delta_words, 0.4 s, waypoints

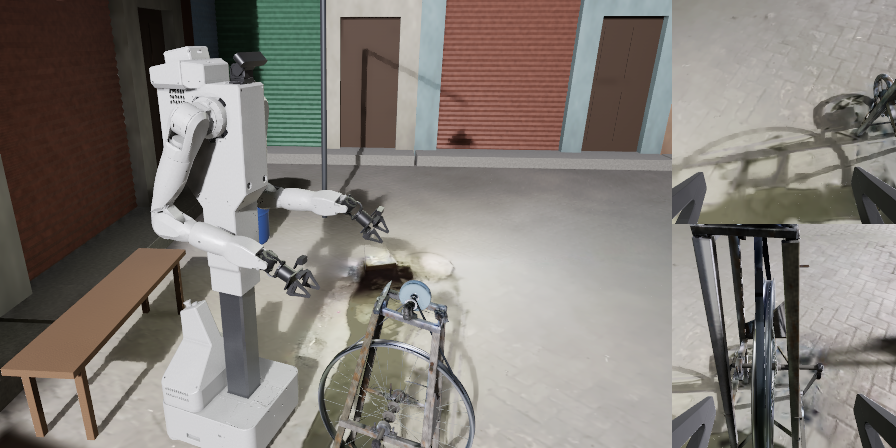R -89 891 1704, 83 41 -37, -38 -6 -92, 85. L 211 820 2090, 76 62 -21, -40 19 -90, 89. Base. Camera 1840, 0 34 94, 100 0 0

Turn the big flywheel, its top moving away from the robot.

R left 24 down 22 away 24 tipright 3 close 1 L close 1 B500500500
